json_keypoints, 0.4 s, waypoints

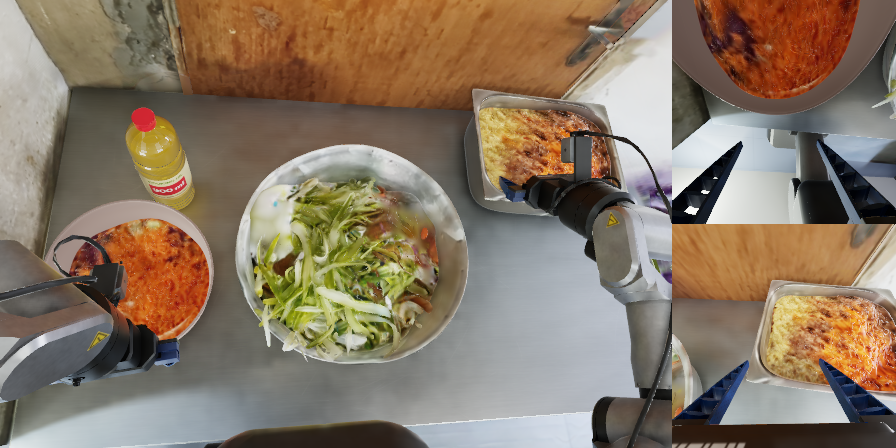R 535 -516 159, 69 3 -73, 7 -100 2, 101. L 212 186 177, -10 -1 -99, 13 -99 0, 100. Camera 167 7 876, 35 -17 -92, -6 -98 16
{"right": {"points": [452.3, -520.1, 246.7, 530.4, -455.8, 158.2, 538.8, -576.5, 160.7]}, "left": {"points": [224.1, 187.4, 296.7, 220.2, 126.3, 177.3, 204.2, 245.3, 177.3]}}

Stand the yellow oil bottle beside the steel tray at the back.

{"right": {"points": [518.5, -358.0, 270.6, 589.3, -254.2, 222.9, 636.6, -364.4, 206.8]}, "left": {"points": [224.1, 187.3, 296.8, 220.1, 125.7, 177.3, 204.1, 245.7, 177.4]}}
